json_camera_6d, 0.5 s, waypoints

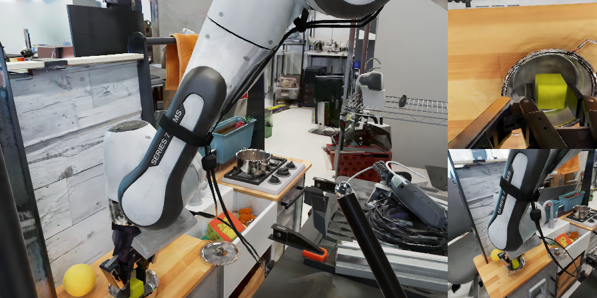R -184 280 728, -6 93 36, -53 27 -80, 41. Camera 638, 0 -95 -32
{"arm": {"position": [-0.184, 0.280, 0.728], "rotation": [0.843, 0.240, -0.481, -0.534, 0.273, -0.800], "gripper": 0.041}}

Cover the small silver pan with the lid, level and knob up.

{"arm": {"position": [-0.147, 0.192, 0.724], "rotation": [0.845, 0.229, -0.483, -0.532, 0.271, -0.802], "gripper": 0.041}}
